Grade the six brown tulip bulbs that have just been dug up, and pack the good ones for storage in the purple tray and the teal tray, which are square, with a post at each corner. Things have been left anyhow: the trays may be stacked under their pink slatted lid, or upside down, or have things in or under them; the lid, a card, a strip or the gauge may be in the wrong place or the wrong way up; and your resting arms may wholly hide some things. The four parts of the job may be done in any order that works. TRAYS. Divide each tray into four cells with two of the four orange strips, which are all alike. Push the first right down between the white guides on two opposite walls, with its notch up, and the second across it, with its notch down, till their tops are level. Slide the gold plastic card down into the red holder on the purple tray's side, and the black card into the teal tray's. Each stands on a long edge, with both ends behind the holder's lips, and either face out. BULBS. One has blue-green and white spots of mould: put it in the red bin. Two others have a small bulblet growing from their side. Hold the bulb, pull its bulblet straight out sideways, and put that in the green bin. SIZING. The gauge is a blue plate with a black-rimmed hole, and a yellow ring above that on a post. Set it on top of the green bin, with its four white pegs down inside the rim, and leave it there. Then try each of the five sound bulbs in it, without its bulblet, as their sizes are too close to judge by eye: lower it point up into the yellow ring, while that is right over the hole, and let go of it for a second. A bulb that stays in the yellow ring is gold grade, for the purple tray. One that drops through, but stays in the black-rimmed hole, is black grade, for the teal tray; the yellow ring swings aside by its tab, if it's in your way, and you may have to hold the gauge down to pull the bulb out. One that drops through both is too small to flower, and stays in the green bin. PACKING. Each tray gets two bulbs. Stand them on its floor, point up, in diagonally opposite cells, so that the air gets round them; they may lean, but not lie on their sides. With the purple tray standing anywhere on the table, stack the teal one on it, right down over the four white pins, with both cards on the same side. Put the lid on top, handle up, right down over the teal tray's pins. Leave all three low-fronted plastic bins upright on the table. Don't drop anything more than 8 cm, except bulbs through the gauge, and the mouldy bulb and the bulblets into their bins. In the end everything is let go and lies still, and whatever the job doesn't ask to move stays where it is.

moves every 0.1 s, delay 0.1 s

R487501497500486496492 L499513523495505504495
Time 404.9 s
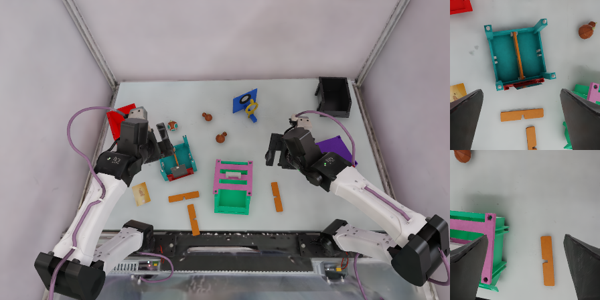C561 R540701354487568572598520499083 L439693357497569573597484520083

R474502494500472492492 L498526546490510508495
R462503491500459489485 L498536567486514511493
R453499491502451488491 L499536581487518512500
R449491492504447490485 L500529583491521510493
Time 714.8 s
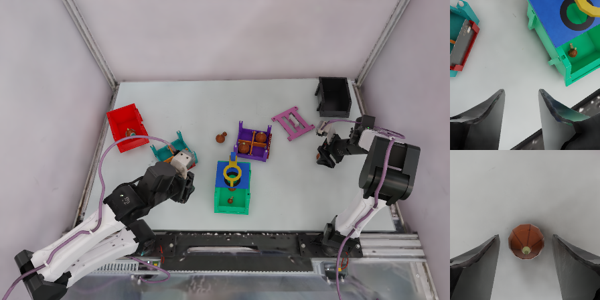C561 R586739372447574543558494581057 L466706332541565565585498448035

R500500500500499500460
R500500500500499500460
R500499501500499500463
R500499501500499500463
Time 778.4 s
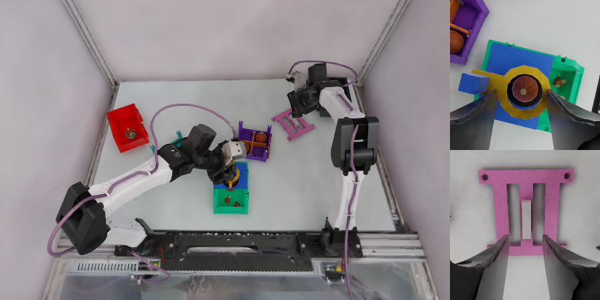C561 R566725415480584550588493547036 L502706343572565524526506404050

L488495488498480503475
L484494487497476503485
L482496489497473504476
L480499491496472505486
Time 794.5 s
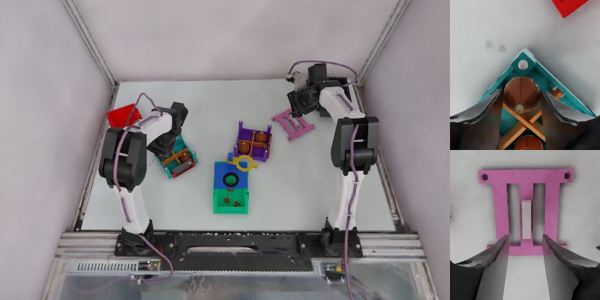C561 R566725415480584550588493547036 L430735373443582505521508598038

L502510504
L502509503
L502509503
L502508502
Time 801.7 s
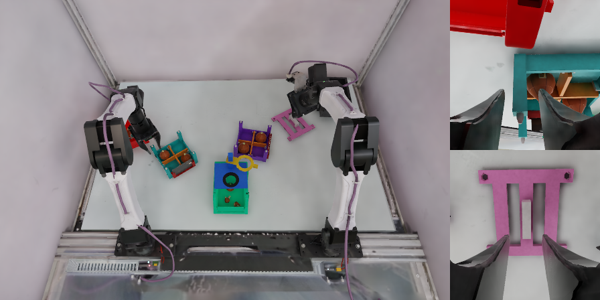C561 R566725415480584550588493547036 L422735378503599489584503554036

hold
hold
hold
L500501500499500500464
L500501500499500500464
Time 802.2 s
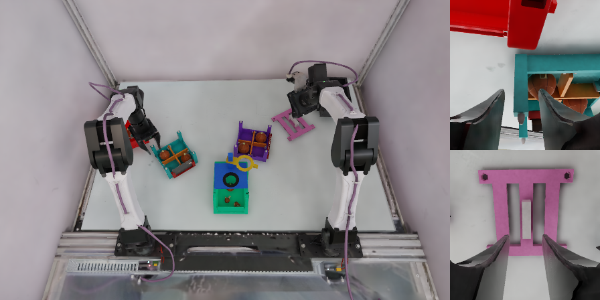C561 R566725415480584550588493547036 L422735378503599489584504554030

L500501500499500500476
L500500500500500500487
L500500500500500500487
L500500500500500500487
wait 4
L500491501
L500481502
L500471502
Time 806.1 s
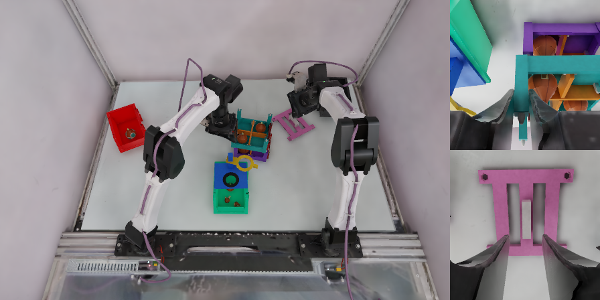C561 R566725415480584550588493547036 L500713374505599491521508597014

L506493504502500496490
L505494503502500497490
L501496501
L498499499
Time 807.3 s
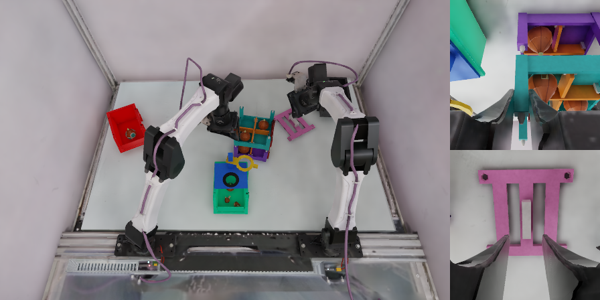C561 R566725415480584550588493547036 L502712375509599492522506597014

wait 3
L500502501
L500505501501500501490
L500506501
L500508501
L500509502
L500508502
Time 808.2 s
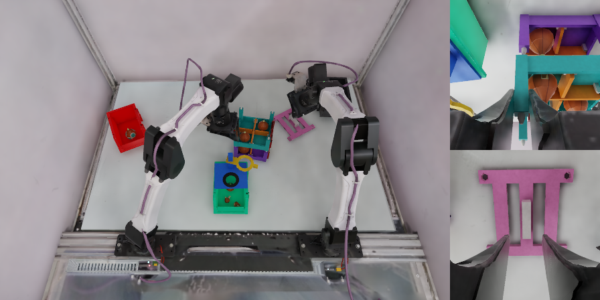C561 R566725415480584550588493547036 L502713375509599492521506597014

L501507503
L501506503
L500504503
L500504502
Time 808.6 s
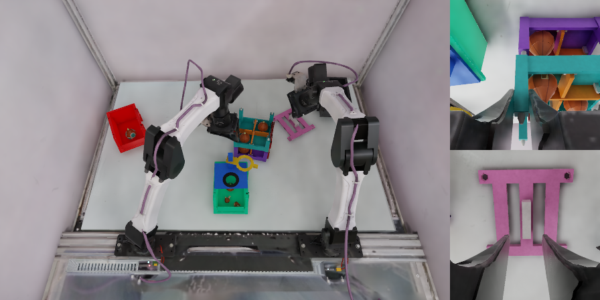C561 R566725415480584550588493547036 L502714375508599492521506597014

L500503502
L500503501
L500501502
hold
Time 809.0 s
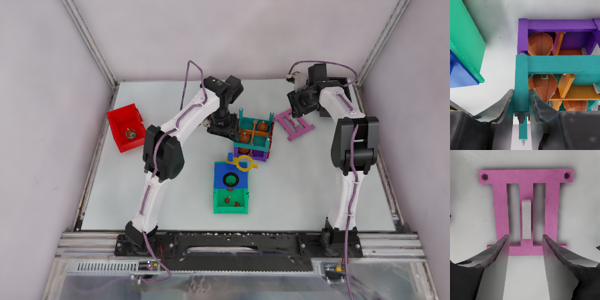C561 R566725415480584550588493547036 L502715375508599492521506598014

hold
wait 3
L500502499
L501505499
L501507499
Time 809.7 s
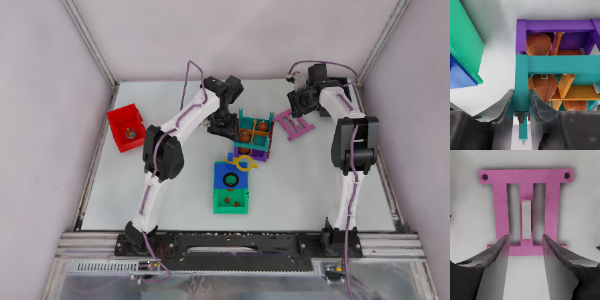C561 R566725415480584550588493547036 L502715376508599493521505598014

L502508499
L501507500
L501507500
L501505500
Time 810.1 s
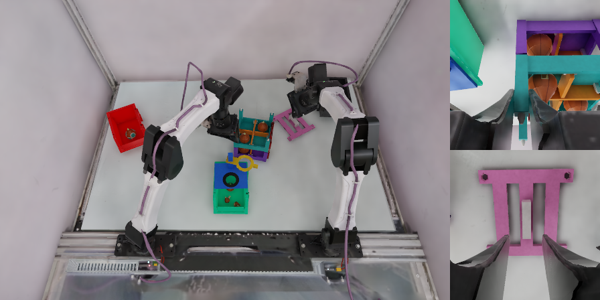C561 R566725415480584550588493547036 L502716375509599493521505598014

L501505500
L501505500
L501505500
L501504500
L500504500
L500503500
L500503500
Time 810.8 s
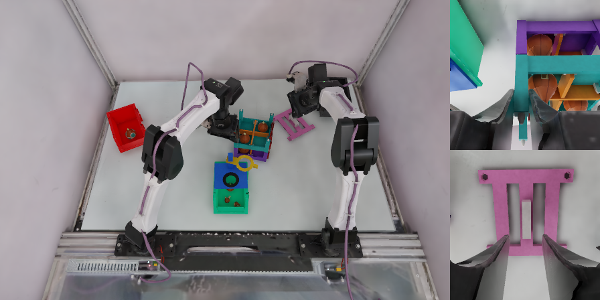C561 R566725415480584550588493547036 L502717375509599493521505598014

L500502500
L500502501
L500502501
L500502501
L500502500
L500502500
L500502501
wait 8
R499512502 L500501500500500501514
R498525505
R498534506 L500500500500500500516
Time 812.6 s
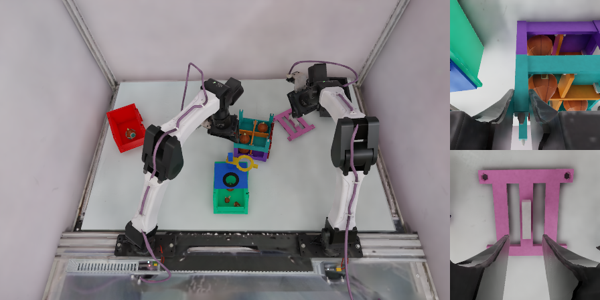C561 R566726415480584550588493547036 L502717376509599494521504598019

R498540506 L499502497
R499536506 L497504495
R498527507 L497504495
R498514508 L492495496
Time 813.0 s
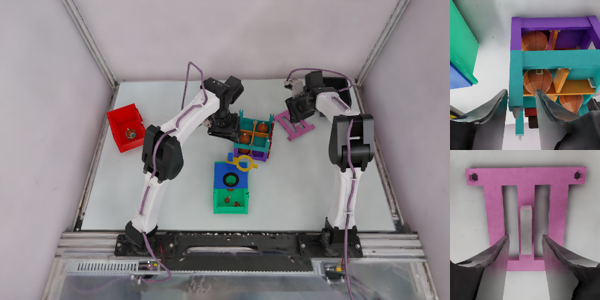C561 R565736416480585548588494547036 L503716377510599495521502598029

R499508506 L486485498
R499504504 L476478500
R499504502 L468473502500501501500
R499505501 L455479505503505503500
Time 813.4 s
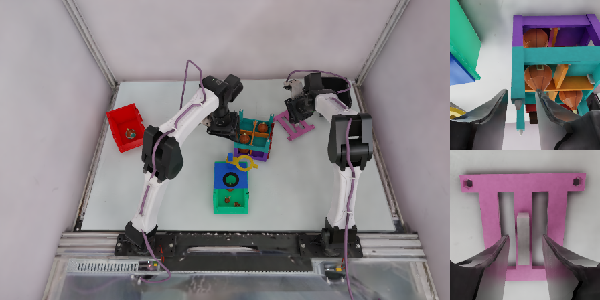C561 R565738417479584550588493547036 L501713377509599495521503598029

R499505500 L447482505506510504500
R499505500 L442482503513519507500
R499505499 L439482505520526510500
R499503499 L436483510527534512500
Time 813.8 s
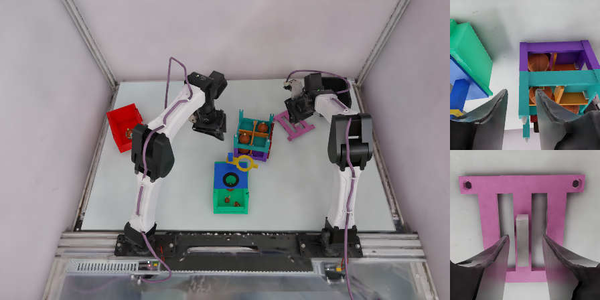C561 R565739417479584551588493547036 L487713377505600495527504596029

L434485515531538514500
L431487520534541516500
L429488524536542517500
L450487524529532513500
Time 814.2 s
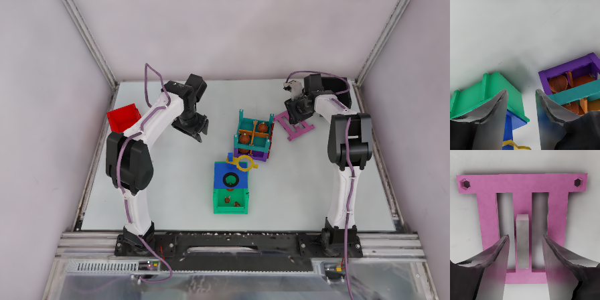C561 R565739417480584550588493547036 L468712377496599515556490582029

L471486523522522509500
L490486521515513506500
L495491514510507504500
L495493507507504503500
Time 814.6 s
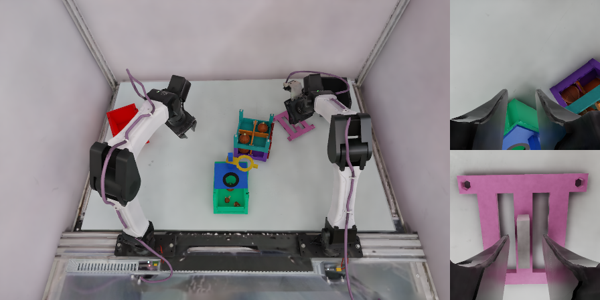C561 R565739417480584550588493547036 L459710382494595532572482567029

L494494505506503503500
L496494503505502502500
L497492502504501501500
L499492502
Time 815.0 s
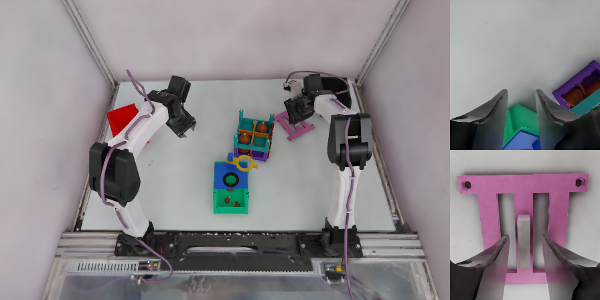C561 R565739417480584550588493547036 L458710383493593535575482564029

L499496501
hold
hold
hold
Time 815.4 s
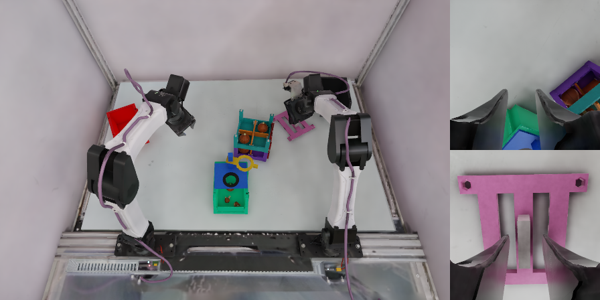C561 R565739417480584550588493547036 L458708384493592538575480563029

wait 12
R500500500500500500464
R500500500500500500464
R500500500500500500476
R500500500500500500489
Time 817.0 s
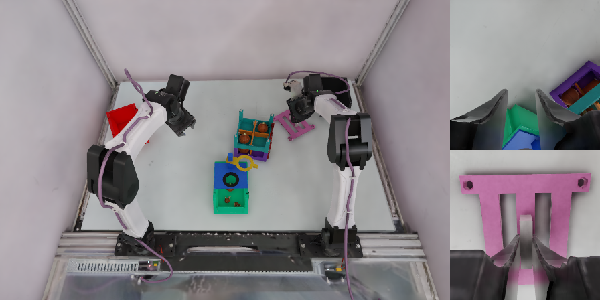C561 R565739417480584550588493547012 L458708384493592538575480563029

R500500500500500500489
R500500500500500500489
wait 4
R500492501
R500485503
R500477503
R500470504
R499446503501504500490
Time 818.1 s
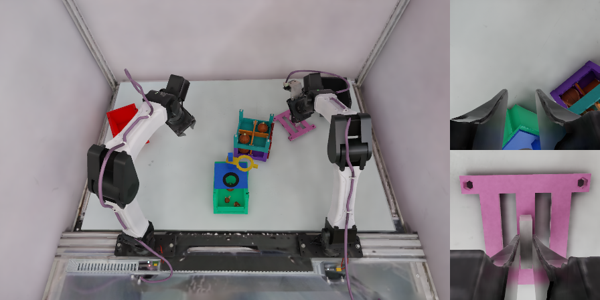C561 R565739417480585549588494547012 L458708384493592538575480563029

R498426501502508500490
R492408496502514500490
R487396491503519501490
R483409484502520501490
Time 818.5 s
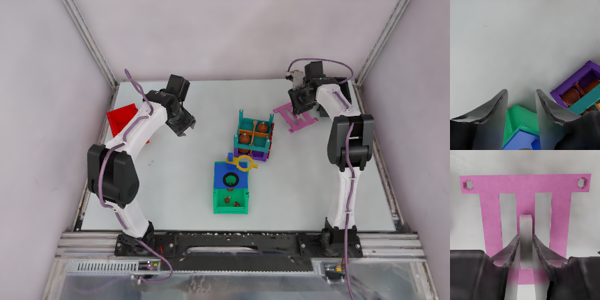C561 R565727418483586549590494542012 L458708384493592538575480563029

R482429478501519501490
R484451474498519500490
R485462475497519500490
R473461470499523500490
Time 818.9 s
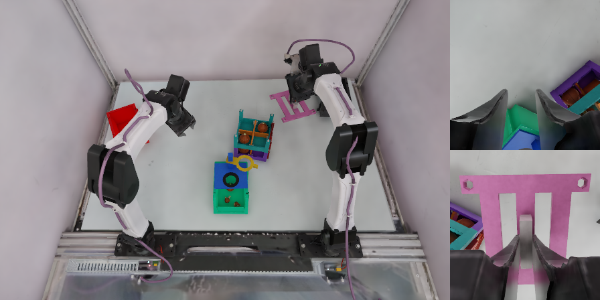C561 R557704414491585552596494527012 L458708384493592538575480563029

R461456462501527500490
R449459453503529500490
R443462448504529500490
R448473450504529500490
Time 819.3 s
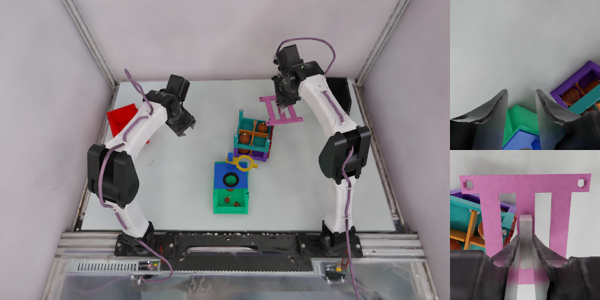C561 R545698405500587550599494511012 L458708384493592538575480563029

R456486453502529500490
R468497462502527499490
R476500468502524499490
R486507479503519498490
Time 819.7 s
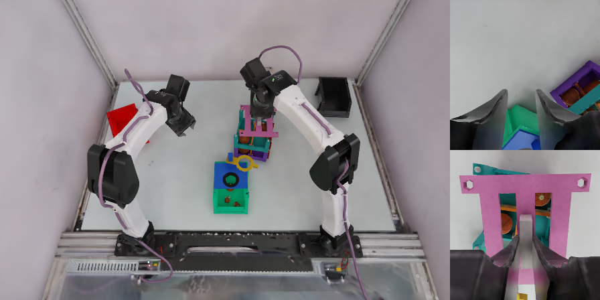C561 R523694388509586550599495490012 L458708384493592538575480563029

R493516486502516498490
R502515494502512497490
R506506501503509498490
R505495507506506499490
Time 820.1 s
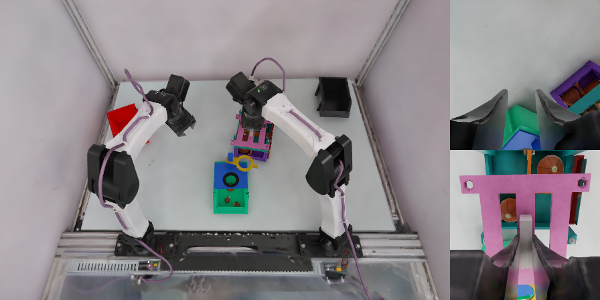C561 R519699381516587546598493479012 L458708384493592538575480563029

R505493507506504499490
R505493506505503498490
R506493505504502498490
R505493504504502498490
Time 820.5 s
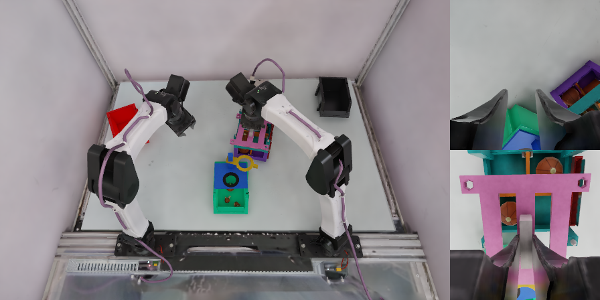C561 R519700382517586547597493476012 L458708384493592538575480563029

R503493503503501499490
R502494502
R500494501
R499495500
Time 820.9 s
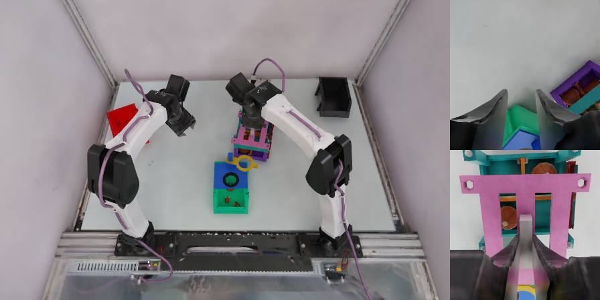C561 R520699383520585549596492475012 L458708384493592538575480563029

R499495500
R499496500
R499497500
hold
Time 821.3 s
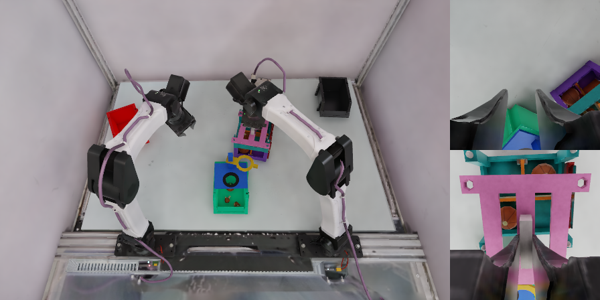C561 R520698383520585549596492475012 L458708384493592538575480563029

hold
hold
R500500509
R502500516500498501490
R503501515
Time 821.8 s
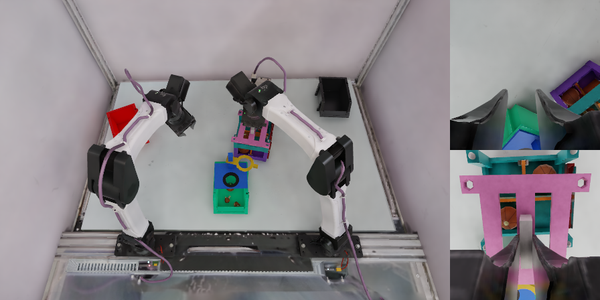C561 R520696384518584551597494475012 L458708384493592538575480563029

R504510516497497498490
R506516516496497497490
R504518517495497497490
R503522512494497497490
